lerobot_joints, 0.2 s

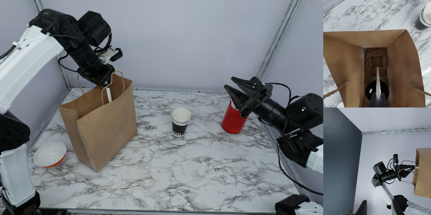R joints 23 53 34 40 -31 107, 253 -197 400, 53 79 32, 10 32 -94, 29. L joints -33 106 133 -91 -3 -2, 331 191 329, 40 -19 -90, -50 -86 -4, 6. Camera -180 11 682, 75 -2 -66, 1 -100 4
{"right_j1.pos": 23.4, "right_j2.pos": 52.7, "right_j3.pos": 34.5, "right_j4.pos": 39.7, "right_j5.pos": -30.9, "right_j6.pos": 107.2, "right_grip.pos": 31, "left_j1.pos": -33.0, "left_j2.pos": 106.4, "left_j3.pos": 133.1, "left_j4.pos": -91.1, "left_j5.pos": -2.6, "left_j6.pos": -1.7, "left_grip.pos": 6}

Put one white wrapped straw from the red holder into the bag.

{"right_j1.pos": 23.4, "right_j2.pos": 52.7, "right_j3.pos": 34.5, "right_j4.pos": 39.7, "right_j5.pos": -30.9, "right_j6.pos": 107.2, "right_grip.pos": 32, "left_j1.pos": -33.6, "left_j2.pos": 111.9, "left_j3.pos": 136.8, "left_j4.pos": -92.3, "left_j5.pos": -3.7, "left_j6.pos": -1.9, "left_grip.pos": 5}
